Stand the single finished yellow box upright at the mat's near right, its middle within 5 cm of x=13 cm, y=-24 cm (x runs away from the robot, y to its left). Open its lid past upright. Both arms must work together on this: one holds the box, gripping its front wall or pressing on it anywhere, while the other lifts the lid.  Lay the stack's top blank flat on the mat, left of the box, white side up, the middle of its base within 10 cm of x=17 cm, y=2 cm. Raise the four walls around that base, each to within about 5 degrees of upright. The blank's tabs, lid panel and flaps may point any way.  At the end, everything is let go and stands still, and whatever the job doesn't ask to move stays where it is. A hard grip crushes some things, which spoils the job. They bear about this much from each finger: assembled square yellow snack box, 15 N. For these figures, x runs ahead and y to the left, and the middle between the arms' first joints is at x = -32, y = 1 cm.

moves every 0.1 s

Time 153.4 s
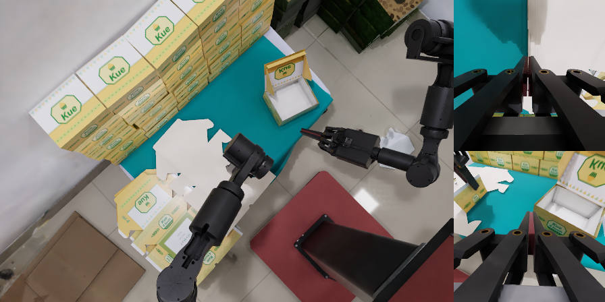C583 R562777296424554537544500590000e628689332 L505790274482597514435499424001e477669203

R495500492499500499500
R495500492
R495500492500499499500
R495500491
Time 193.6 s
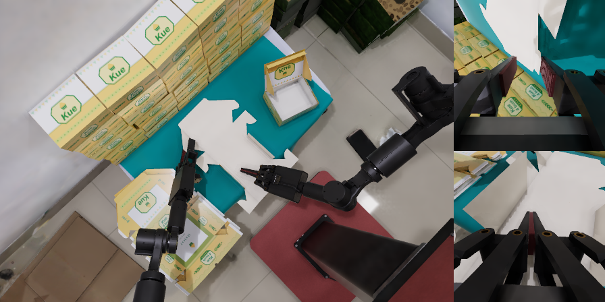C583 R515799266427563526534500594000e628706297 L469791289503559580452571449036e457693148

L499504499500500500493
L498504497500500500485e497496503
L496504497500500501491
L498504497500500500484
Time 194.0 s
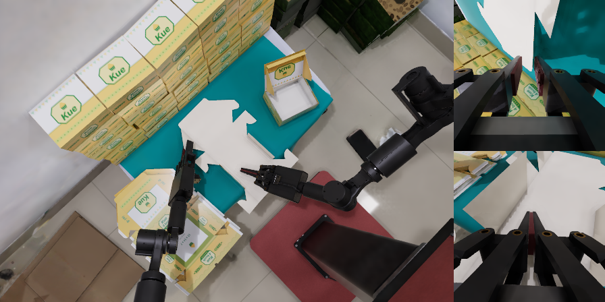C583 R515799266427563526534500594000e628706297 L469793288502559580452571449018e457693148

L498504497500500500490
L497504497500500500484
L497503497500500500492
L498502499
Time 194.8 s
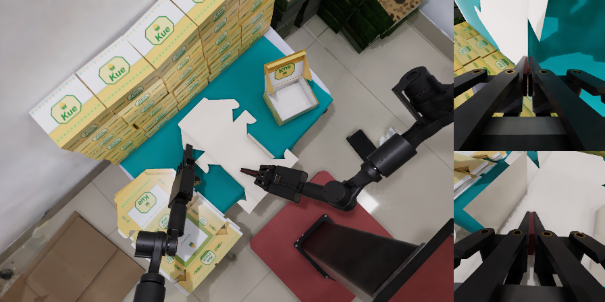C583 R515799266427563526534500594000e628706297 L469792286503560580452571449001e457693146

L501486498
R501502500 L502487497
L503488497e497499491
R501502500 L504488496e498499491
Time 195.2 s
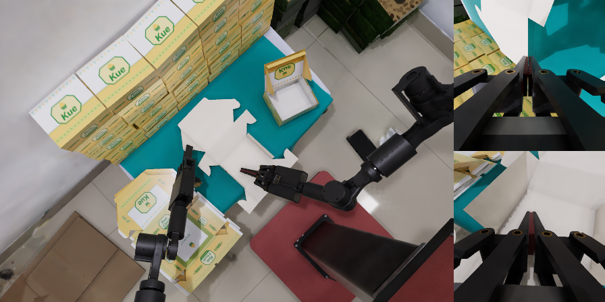C583 R515799266427563526534501594000e628706297 L470788285502560580453572448001e457694142

L503488495500502503499
R501502500 L504488495
R501501499 L506490494
R501502500 L507490494
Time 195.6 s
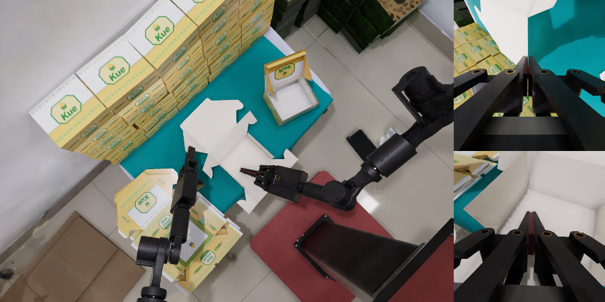C583 R515799266427563526534501594000e628706297 L472783283502560580452571448001e458695137

R501502500 L507491493
L508492493
R502501500 L508493492e512510485
L508494492e514511485
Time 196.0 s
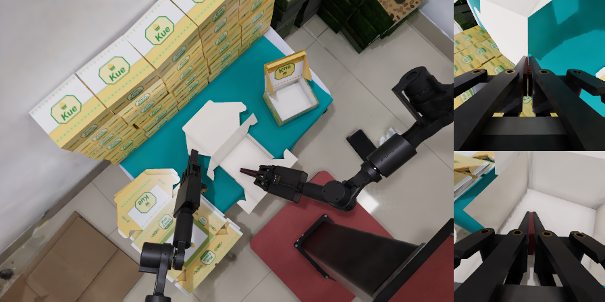C583 R515799266427563526534501594000e628706297 L475780280502560580451571449001e461698132

L508495491
R501502500 L510497491
L510498491
L510498491
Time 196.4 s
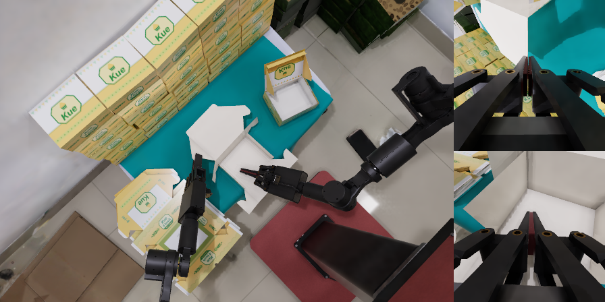C583 R515799266427563526534501594000e628706297 L479778276502560580452571448001e465700127

L509499491e518511486
L505500495e517510490
L502500498
hold
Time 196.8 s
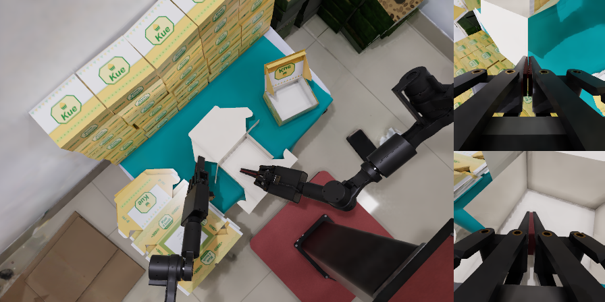C583 R515799266427563526534501594000e628706297 L480778275502559581451571449001e470703124

L500500500500500499514
L500500500500500499509
L500500500500500500508
hold
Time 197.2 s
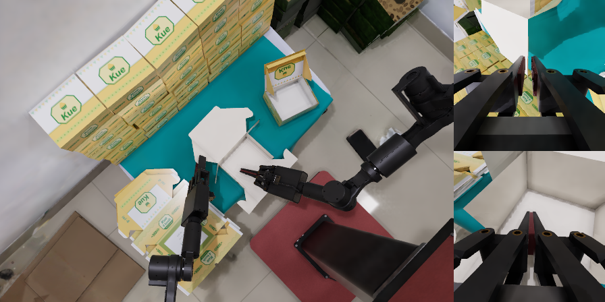C583 R515799266427563526534501594000e628706297 L481778274502559580452571449010e470703124

hold
hold
L500500500500500500510
L500500500500500500510
L501500500500500500508
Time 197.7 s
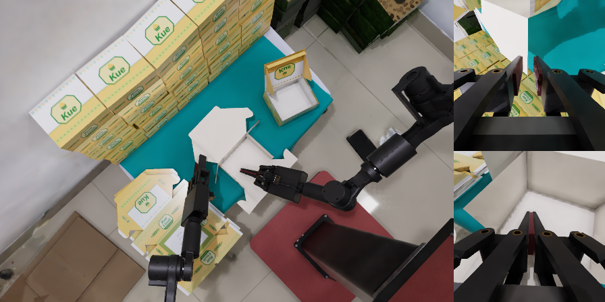C583 R515799266427563526534501594000e628706297 L480778274502559580452571449018e470703124

hold
hold
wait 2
L500500500500500500512
L500500500500500500512
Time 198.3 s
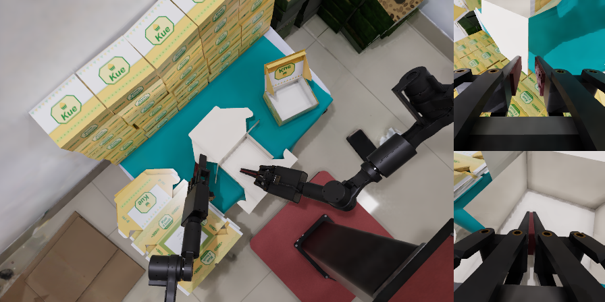C583 R515799266427563526534501594000e628706297 L480778274502559580452571449024e470703123

L500500500500500500509
hold
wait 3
L499497495500500500506
L499492491500500500506
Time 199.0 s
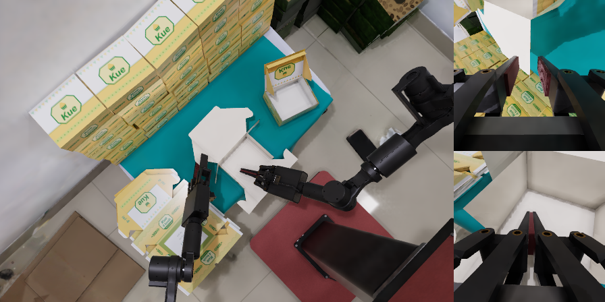C583 R515799266427563526534501594000e628706297 L481777274503559581452571449031e470703122

L499491488500500500505
L499491489e508502486
L499492488500500500507e511503486
L499492488500499499507
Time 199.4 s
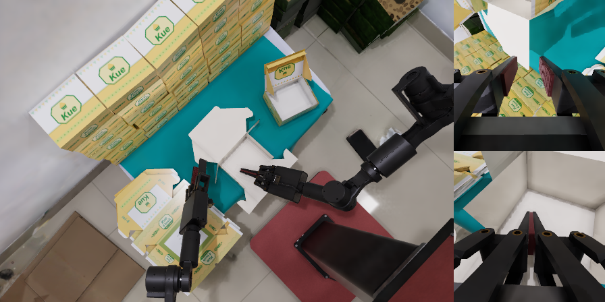C583 R515799266427563526534501594000e628706297 L480773269502559581451571449036e472703117

L501492488499499500505
L500491489
L499495494
L499499498
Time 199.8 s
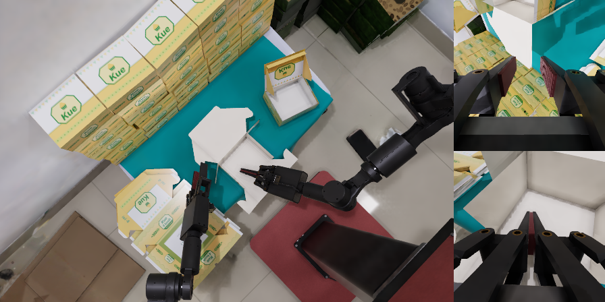C583 R515799266427563526534501594000e628706297 L481770266502559581452571449038e473702113

hold
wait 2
R501500500 L495499497
R501499500 L490499494
R501498500 L488499492
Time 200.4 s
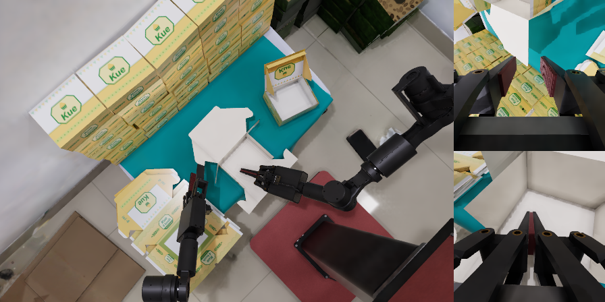C583 R515799266427563526534501594000e628706297 L478769264502559580452571449038e471701112

R501498500 L487499492
R500498500 L487499492
R499498501 L491499495
R502495499502499500514 L491500495
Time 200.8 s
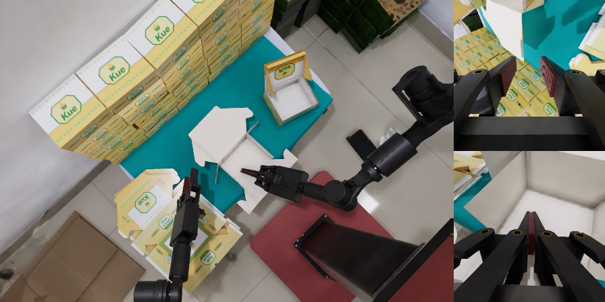C583 R516798266427564526534501594000e629706298 L474769262502560580452571448038e467697110

R504491496503498500508 L489499493
R504490494503497499508 L488499492
R505490495503497499500 L487499492
R505490496503497500500 L487499492
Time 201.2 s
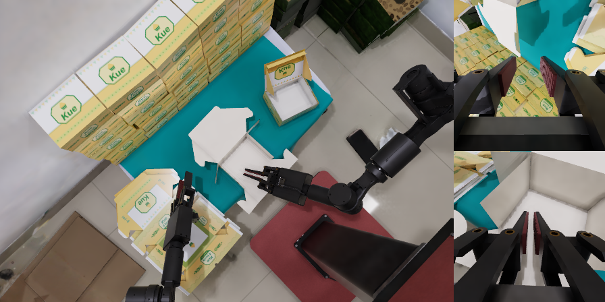C583 R518795264427563526531496595008e629706299 L469768259502559580452571449038e462693108

R502493497502497500500 L491499495
R503495496503497499509 L491500495
R504495495504496499509 L489499493
R505495495504495499508 L487499492
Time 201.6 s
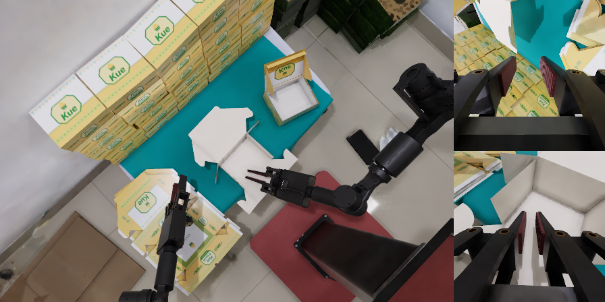C583 R520793262427563525525491596015e629706300 L465768256502559580452571449038e458688106

R505495494505495499500 L487499492
R506495495505495499500 L487499492
R503496497503497500500 L491499495
R505496495505495499506 L497500498
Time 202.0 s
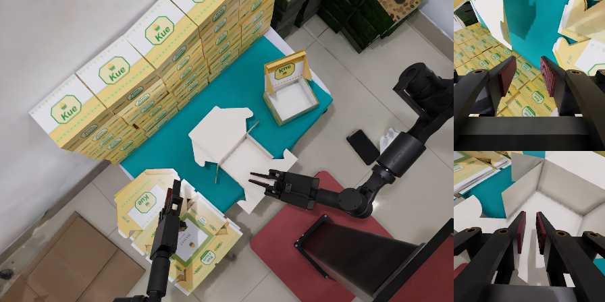C583 R523792260426563525519484597017e629706302 L461769253502560580452571448038e454683105

R509495493508491498506
R509495493507492498500
R509496495509491498500
R511497494511489497500
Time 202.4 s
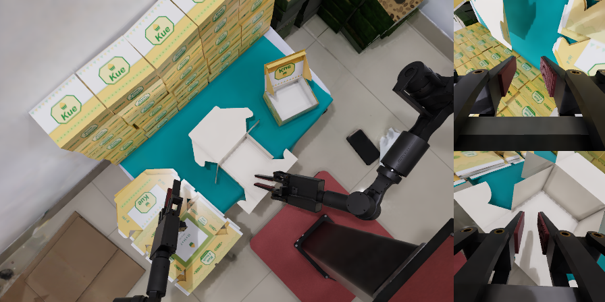C583 R527791257425562523504471595021e628705303 L461769253502560580452571448038e454683105

R507498496507493498500
R507498496506492498506
R510497495510489498506
R508498497507492499505e503500504
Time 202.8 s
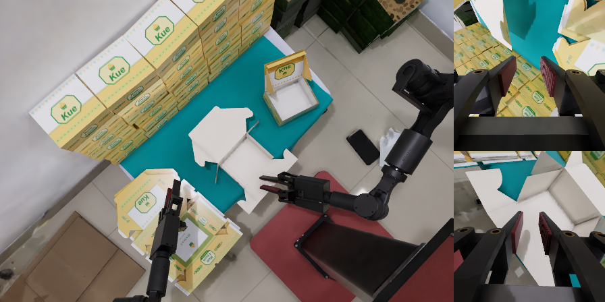C583 R531790255425563520491460591025e627704306 L461769253502560580452571448038e454683105

R508498496507492498505e503500504
R511498496510490497500
R507498496506493498500
R506498496506493499500
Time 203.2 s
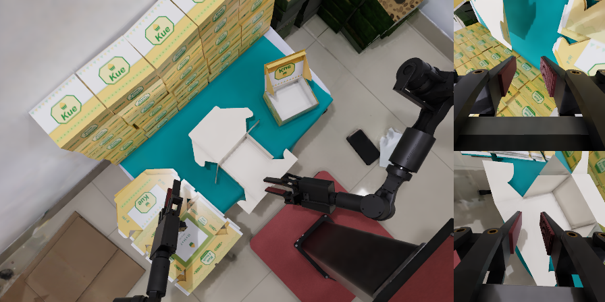C583 R535790254424563518479451584029e628703307 L461769253502560580452571448038e454683105

R508497496509491498500
R508497495508492498500
R507497496506493499506
R507498496506493499506
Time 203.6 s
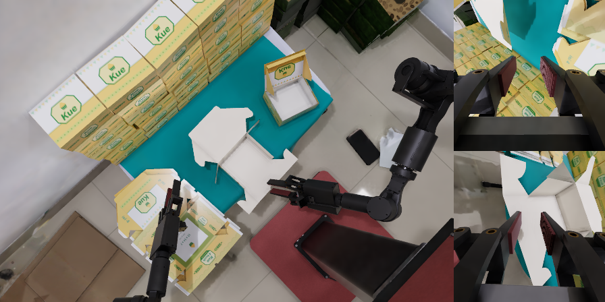C583 R538789252424563516468442575031e626702309 L461769253502560580452571448038e454683105

R507498497506493498505
R505498497506494498500
R504498497505495499500e502501501
R505499497504495499500e503501501
